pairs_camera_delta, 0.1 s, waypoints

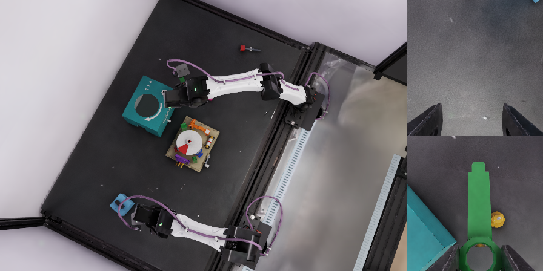R -73 -196 1290, -21 -39 89, 92 -39 5, 28. L -176 316 1243, -27 23 93, -8 -97 22, 42. Camera 1369, 0 -22 -98

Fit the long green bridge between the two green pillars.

R: position x=-4 y=+18 z=-27 rotation rx=+0.6 ry=-4.3 rz=-4.9 grip=-28 | L: position x=+1 y=+0 z=+0 grip=+1
